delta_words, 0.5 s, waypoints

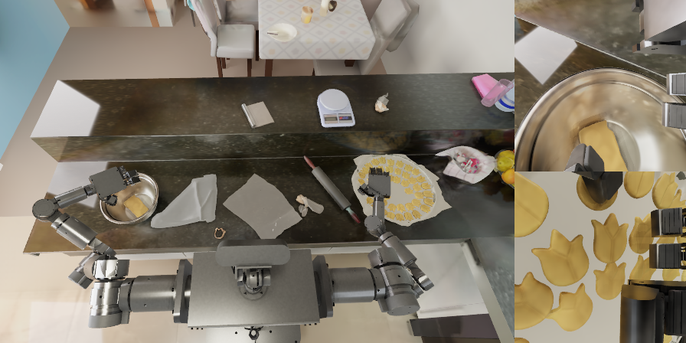R 598 1231 649, 7 96 27, -65 25 -72, 39, tips -61 -68 136, -69 -115 135, -44 -131 134, -6 -90 63. L -573 1063 535, -35 93 12, 45 6 89, 74, tips -58 71 137, -72 151 129, -52 181 130, -11 105 32. Camera 1257, 1 86 51, 100 -2 0

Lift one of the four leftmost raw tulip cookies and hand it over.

R right 3 up 10 near 4 tipnear 3 ccw 1 tipright 3 open 5t500501501m500500500r500500500 L down 3 near 1 tipaway 0 open 2t500500500i500500500m500499500r500500500
